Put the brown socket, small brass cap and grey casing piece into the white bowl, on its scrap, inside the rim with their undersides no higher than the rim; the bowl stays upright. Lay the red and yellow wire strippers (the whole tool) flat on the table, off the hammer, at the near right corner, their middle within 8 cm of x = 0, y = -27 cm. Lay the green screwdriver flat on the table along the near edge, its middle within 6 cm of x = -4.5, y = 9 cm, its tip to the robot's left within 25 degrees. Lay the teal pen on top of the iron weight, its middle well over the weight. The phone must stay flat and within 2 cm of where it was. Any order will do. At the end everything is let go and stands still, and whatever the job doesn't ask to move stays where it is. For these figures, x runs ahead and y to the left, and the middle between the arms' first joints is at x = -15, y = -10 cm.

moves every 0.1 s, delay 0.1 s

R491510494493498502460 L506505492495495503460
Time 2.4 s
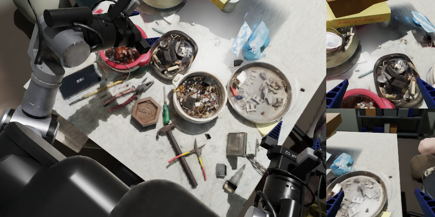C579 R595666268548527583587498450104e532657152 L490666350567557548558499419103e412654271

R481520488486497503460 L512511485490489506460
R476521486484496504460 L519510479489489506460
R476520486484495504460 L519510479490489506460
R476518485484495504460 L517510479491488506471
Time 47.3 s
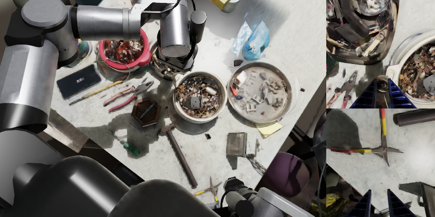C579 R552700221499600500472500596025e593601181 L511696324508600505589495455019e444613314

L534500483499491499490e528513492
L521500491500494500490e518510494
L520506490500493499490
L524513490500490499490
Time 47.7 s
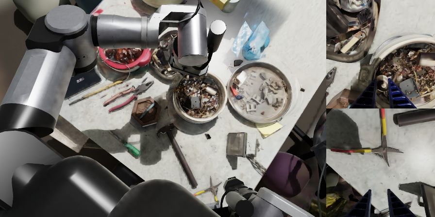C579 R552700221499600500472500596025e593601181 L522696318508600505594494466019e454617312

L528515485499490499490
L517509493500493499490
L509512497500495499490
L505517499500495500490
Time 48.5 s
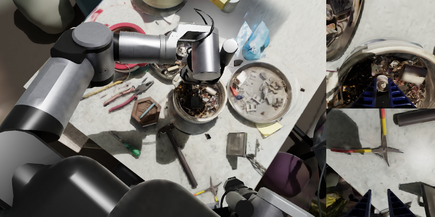C579 R552700221499600500472500596025e593601181 L532707314509599506598492483019e462623306

L500508499
L500507500
L500508500
L500507500
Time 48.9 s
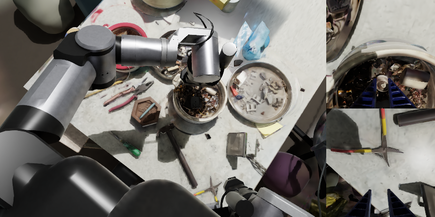C579 R552700221499600500472500596025e593601181 L532710313509599506598492484019e463625305

L499507500
L500505500
L500503500
hold
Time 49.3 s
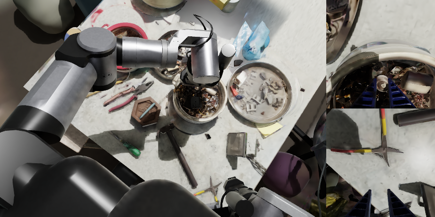C579 R552700221499600500472500596025e593601181 L532712313509599506598492484019e464625305

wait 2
L500501499500500500515
L500500500500500500515
L500500500500500500512
hold
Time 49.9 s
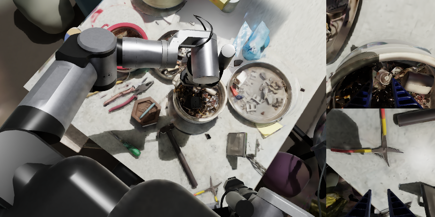C579 R552700221499600500472500596025e593601181 L532712313509599506598492484031e464626305

hold
hold
hold
L500492500
L500484500
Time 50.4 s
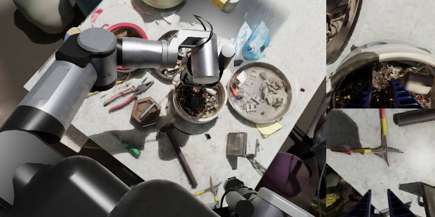C579 R552700221499600500472500596025e593601181 L532712313509599506598492484032e463625305

L497469502
L493458504
L482459510
L472465514
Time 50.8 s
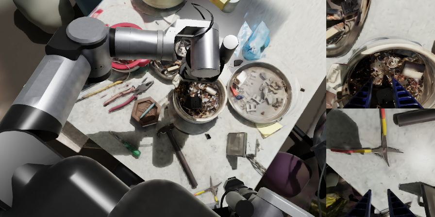C579 R552700221499600500472500596025e593601181 L529700315509599506598492484032e459620309

L472478512
L482487507
L487493504e488501502
L490494504e490502501
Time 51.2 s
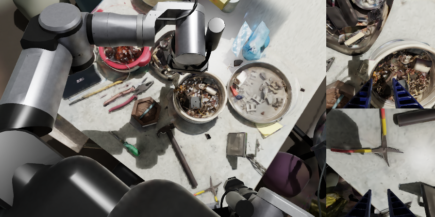C579 R552700221499600500472500596025e593601181 L520692319509599506598492484032e450616313

L491495504
L493495503
L494496502
L494497502
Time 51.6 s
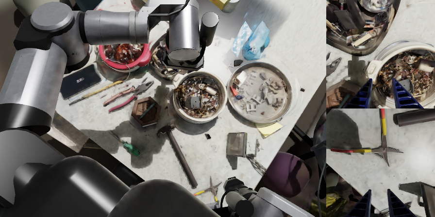C579 R552700221499600500472500596025e593601181 L517690321509599507598492484032e447616313

L493497503
L494497502
L496497501
L498498500
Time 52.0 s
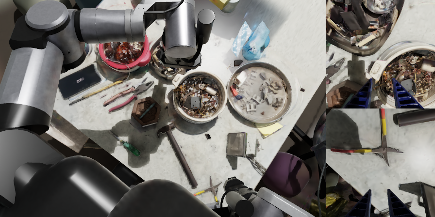C579 R552700221499600500472500596025e593601181 L515689322509599506598492484032e445615314

hold
hold
hold
hold
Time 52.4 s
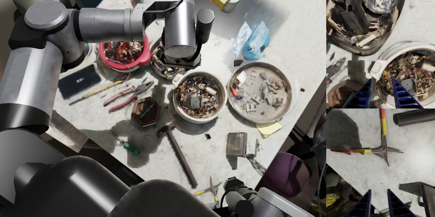C579 R552700221499600500472500596025e593601181 L515689322509599506598492484032e445615314

hold
hold
hold
hold
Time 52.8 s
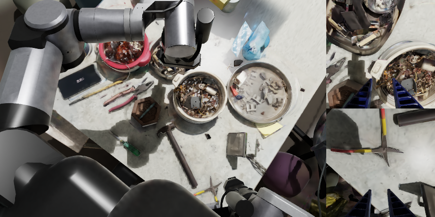C579 R552700221499600500472500596025e593601181 L515689322509599506598492484032e445615314

hold
hold
hold
hold
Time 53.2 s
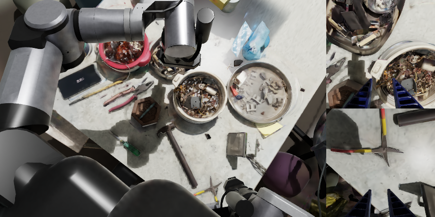C579 R552700221499600500472500596025e593601181 L514689322509599506598492484032e445615314

done
